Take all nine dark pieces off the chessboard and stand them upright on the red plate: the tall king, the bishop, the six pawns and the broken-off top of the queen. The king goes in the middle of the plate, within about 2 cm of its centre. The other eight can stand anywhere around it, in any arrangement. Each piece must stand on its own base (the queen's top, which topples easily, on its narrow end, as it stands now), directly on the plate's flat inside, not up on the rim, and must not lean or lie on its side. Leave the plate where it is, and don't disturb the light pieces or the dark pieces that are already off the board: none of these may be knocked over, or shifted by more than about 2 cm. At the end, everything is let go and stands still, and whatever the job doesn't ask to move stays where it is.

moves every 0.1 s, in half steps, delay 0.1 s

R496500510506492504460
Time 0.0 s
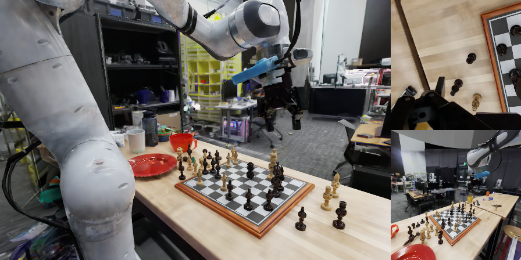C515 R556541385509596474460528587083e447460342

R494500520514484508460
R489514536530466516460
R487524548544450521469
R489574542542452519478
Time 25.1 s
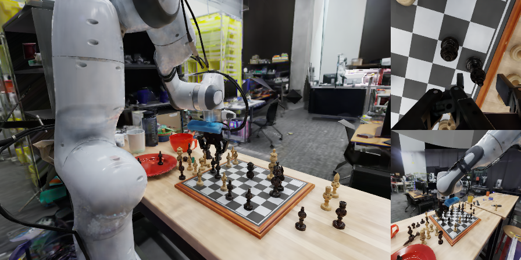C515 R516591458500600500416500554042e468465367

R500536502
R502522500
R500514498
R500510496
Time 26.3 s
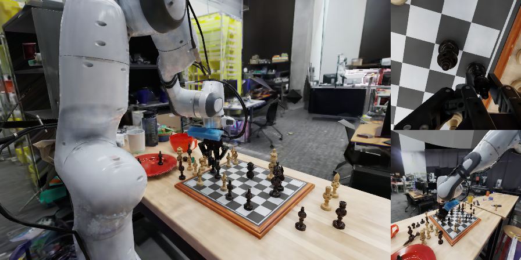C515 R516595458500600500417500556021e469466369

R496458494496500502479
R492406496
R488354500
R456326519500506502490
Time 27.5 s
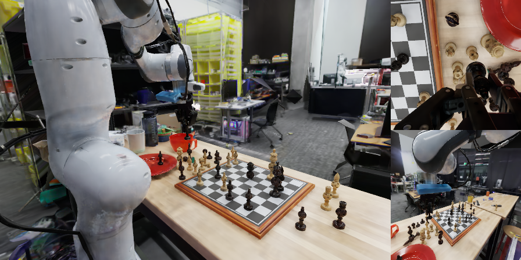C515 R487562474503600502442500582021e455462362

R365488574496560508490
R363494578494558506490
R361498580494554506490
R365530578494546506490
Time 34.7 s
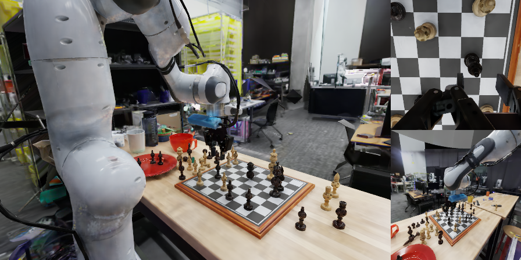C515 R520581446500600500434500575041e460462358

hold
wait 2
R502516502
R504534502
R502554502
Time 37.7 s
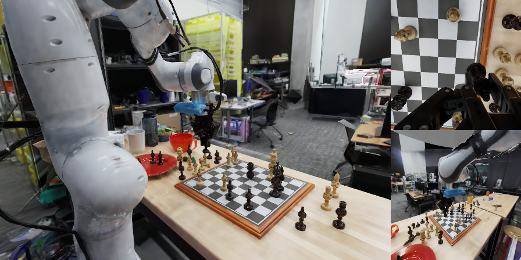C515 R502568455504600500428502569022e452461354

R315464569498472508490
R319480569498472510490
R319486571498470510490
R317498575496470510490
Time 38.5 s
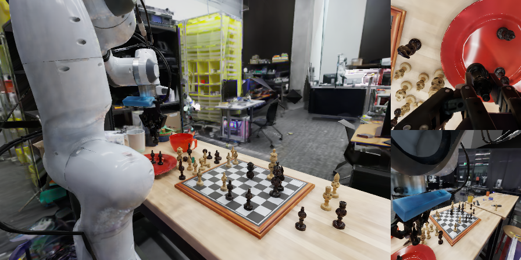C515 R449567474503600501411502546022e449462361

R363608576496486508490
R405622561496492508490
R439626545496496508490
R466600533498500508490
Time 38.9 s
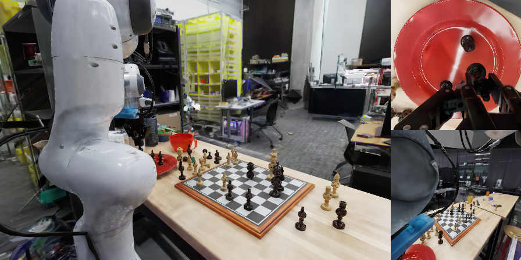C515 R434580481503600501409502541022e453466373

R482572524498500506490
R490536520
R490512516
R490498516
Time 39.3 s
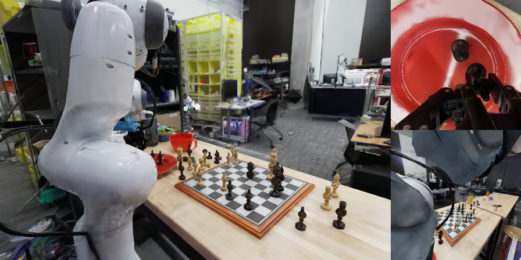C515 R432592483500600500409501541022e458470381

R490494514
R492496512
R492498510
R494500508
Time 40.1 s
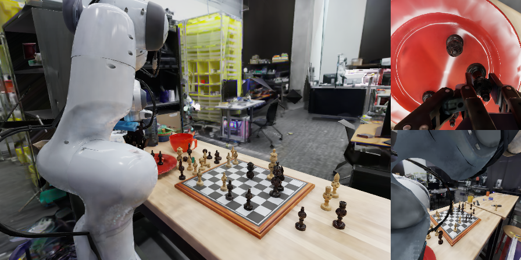C515 R431592485500600501409500541022e458470383

R500500496
R500498496
R498498496
hold
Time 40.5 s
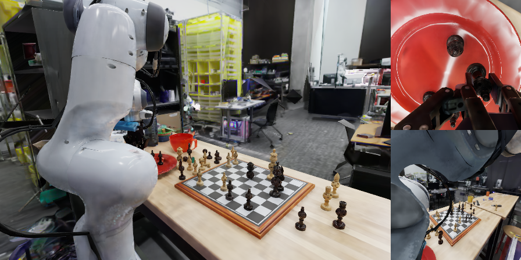C515 R431592485500600500409500541022e458471383

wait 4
R498514502502500502490
R498528504504500502490
R498542504
R498552506
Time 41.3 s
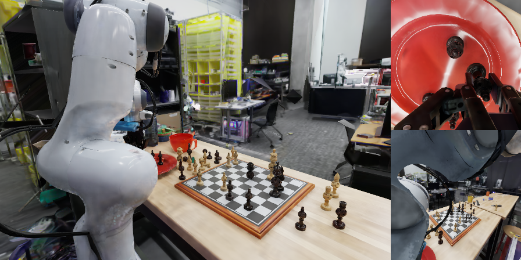C515 R431593484500600499409500540022e458471384

R500548506
R502540506
R502526506506500498490
R502516506506500498490
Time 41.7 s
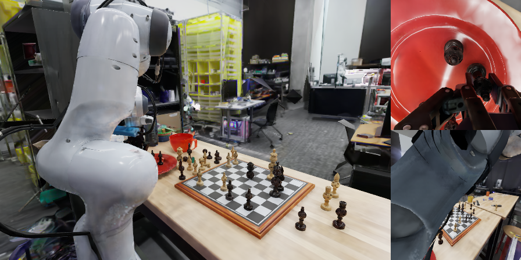C515 R430599484499600498409499541022e459473386

R502510506506500498520
R502508508508500498520
R502508508508500498520
R504508506506500498514
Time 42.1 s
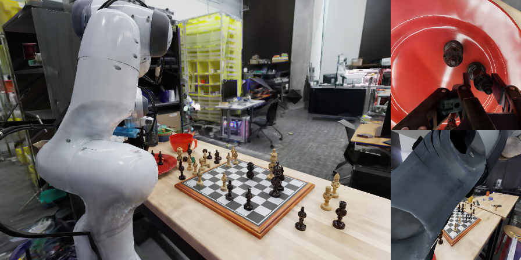C515 R430599485499600499409499541036e459473387

R504486496502500498505
R504462486498500498500
R518408478
R529360466
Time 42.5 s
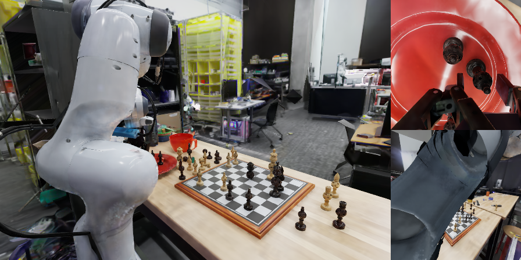C515 R431598485500600501409500541042e459472385

R565348437498502500500
R597356413498504500500
R626404382498510500500
R642448362498512498500
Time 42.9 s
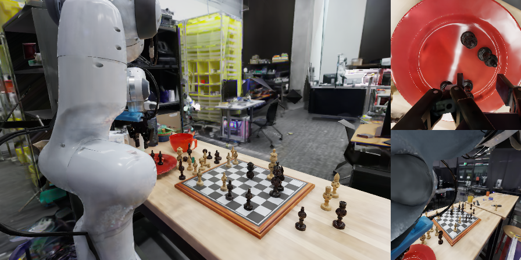C515 R442577479499600501411499545042e453465370

R648480352498516498500
R646494350498518500500
R642496354498520500500
R638494360500520502500
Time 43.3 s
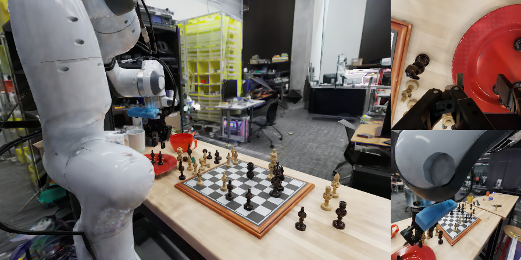C515 R465576461501600499416501554042e447461354

R634494364502520502500
R632494366502522502500
R630494370502520502500
R628496372502520502500
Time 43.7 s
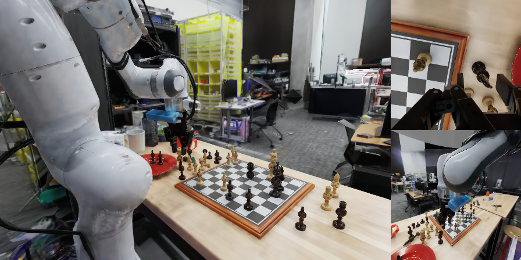C515 R485576444501600499423502564042e443461345

R628498374502518502500
R632500374502518502500
R632502378502514500500
R632506380502510500500
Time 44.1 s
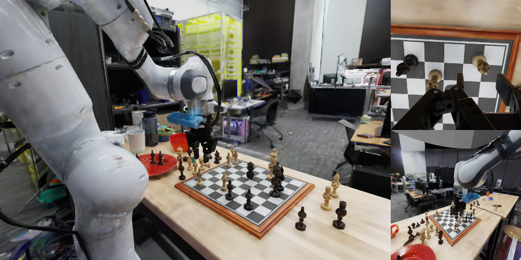C515 R509576424499600500433500574042e441461340

R614512398
R597518415
R561526449
R532534476
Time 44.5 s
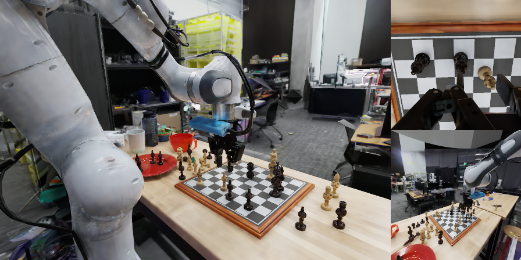C515 R524578410499600501436499577042e443461339

R514528492
R506520498
R506510498
R504504498
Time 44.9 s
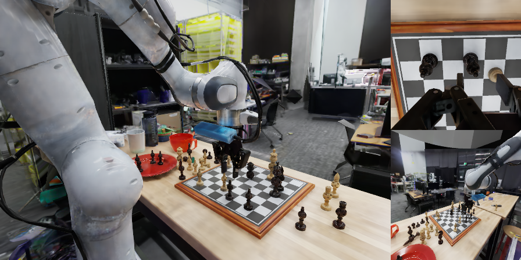C515 R525581409499600501436499577042e445461341

R504502498
R504502498
R504502496
R504502496
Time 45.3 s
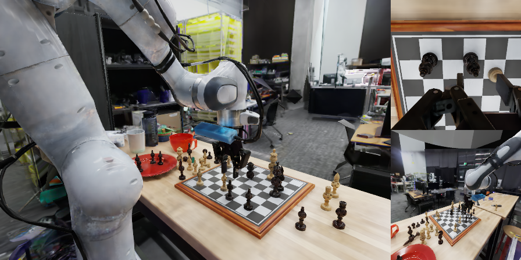C515 R526581409499600501434499575042e445460341

R502502496
hold
hold
hold
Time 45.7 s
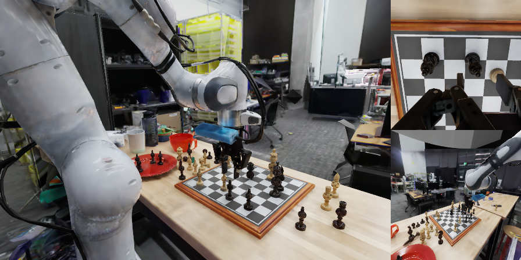C515 R526581409500600500434500575042e445460341

hold
R502516502500502500500
R502534504
R502554504
R500568502
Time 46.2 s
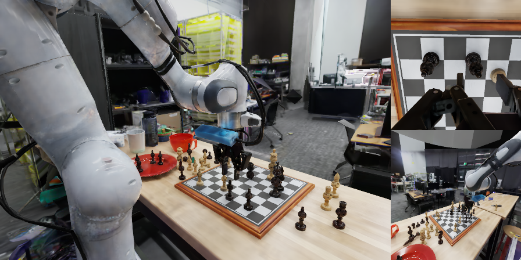C515 R526585409500600501434500575042e447460343

R500566502
R500558502
R500542502
R502528502
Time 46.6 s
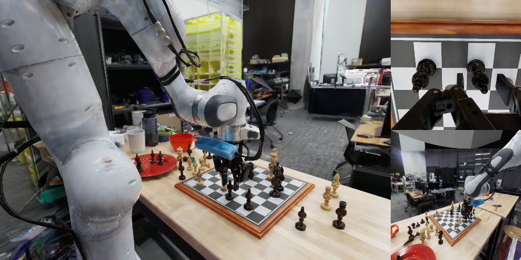C515 R526593409500600500434500575042e452460346

R500514502
R500504500
hold
hold
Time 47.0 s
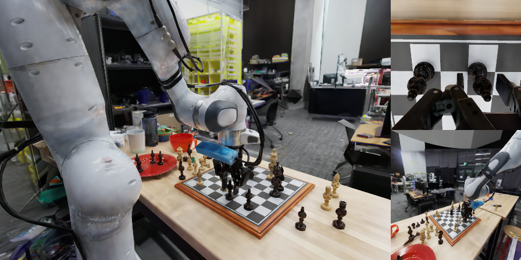C515 R526596409499600500434499575042e454460348

R500498500500502498460
R500500500500502498460
R498500500500502498461
R498500498500502500469
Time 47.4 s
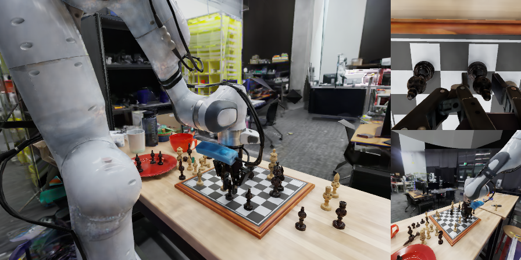C515 R526596409500600500434500575022e454460348

R498500498500502500478
R498500498500502500479
R496476496498502500479
R492450496
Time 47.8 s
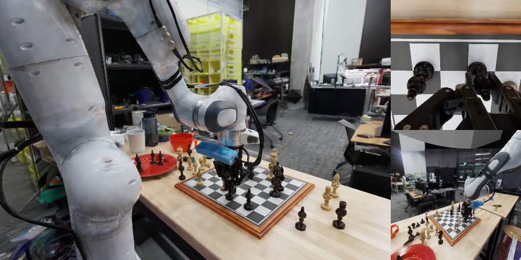C515 R526596409500600500434500575021e453460348

R478404512
R462362531498498502490
R435352565500490502490
R409358595500484502490
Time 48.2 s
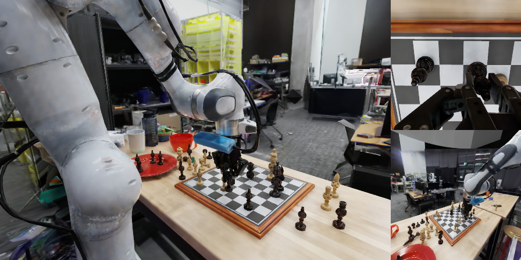C515 R525586411501600499434501575021e448460344

R386390616502476502490
R372420626502472506490
R368446630500468508490
R370462630500464510490
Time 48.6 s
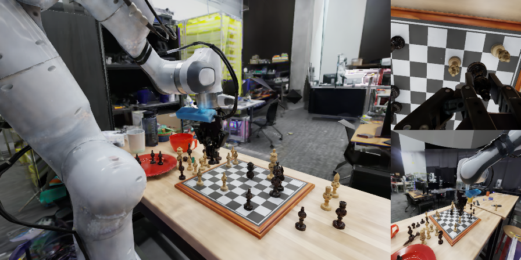C515 R510570427504600500425503566021e439461339

R370472634498462510490
R372482636498460512490
R370490640496462512490
R370494642496462514490
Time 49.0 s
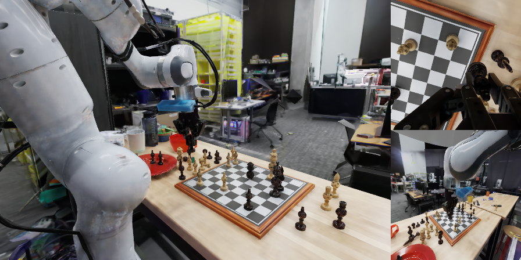C515 R490565447506600502412504548021e441461343

R370498644494464514490
R370498644494464512490
R374514642494470510490
R378532640492474508490
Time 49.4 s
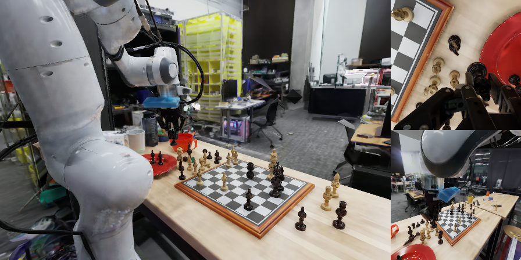C515 R471565467504600503405502531021e447461354

R404578615492482508490
R427620593494490508490
R459634565496496508490
R479632542496498508490
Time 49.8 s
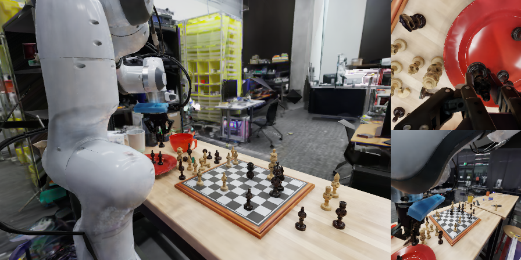C515 R460575478503600501403502525021e454464366

R488598528496500506490
R492566520
R494532516
R494510514
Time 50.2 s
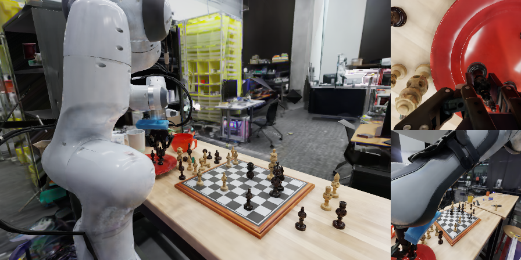C515 R458592481500600500403500525021e460468377

R494500514
R494498514
R496500510
R498502506
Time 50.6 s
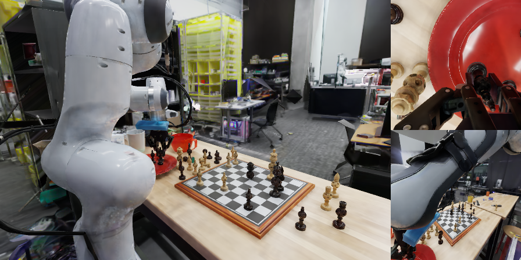C515 R458591482500600500403500525021e461468378

R500504502
hold
hold
hold
